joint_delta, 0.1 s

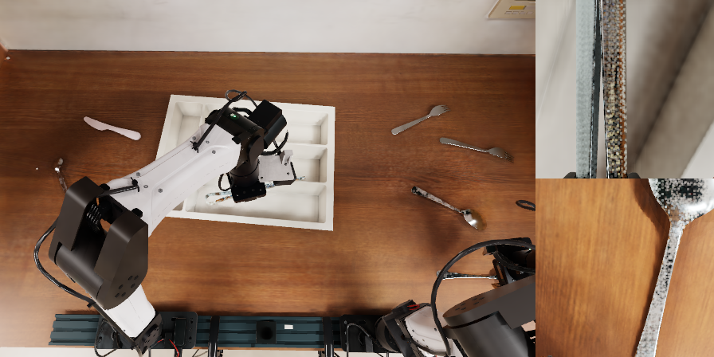R joints -63 82 49 -52 -5 20, 126 -462 78, 11 -4 -99, -99 -13 -10, 58. L joints -36 105 82 -65 0 40, 282 48 106, 1 -2 -100, -97 -26 0, 15. Camera 15 2 801, 39 1 -92, 1 -100 0

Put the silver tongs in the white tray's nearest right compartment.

R508561478561560590499 L498518476557491696485
